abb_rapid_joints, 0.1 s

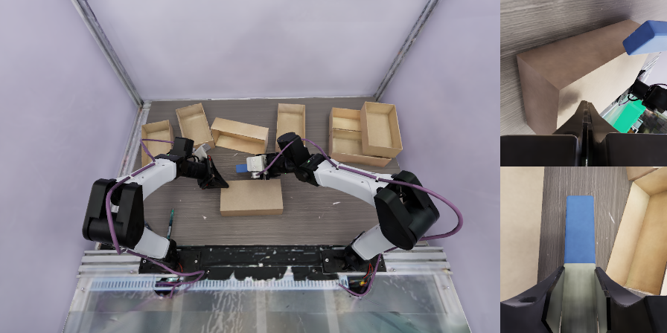R joints 38 91 54 -3 -27 -58, 303 1 115, 25 79 -56, 87 8 49, 30. L joints -10 89 47 -25 43 -34, 254 125 80, 16 -72 -67, 17 -65 74, 0. Camera -113 16 856, 49 2 -87, 0 -100 -3
T_ROB_R: MoveAbsJ [37.9,90.5,53.8,-3.0,-27.2,-58.0], vmax, fine, tool0;
T_ROB_R: g_MoveTo 30.4;
T_ROB_L: MoveAbsJ [-10.4,88.8,46.6,-24.8,42.9,-33.6], vmax, fine, tool0;
T_ROB_L: g_MoveTo 0.0;

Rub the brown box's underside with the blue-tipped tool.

T_ROB_R: MoveAbsJ [40.9,65.0,40.0,-16.8,-13.9,-85.7], vmax, fine, tool0;
T_ROB_R: g_MoveTo 0.0;
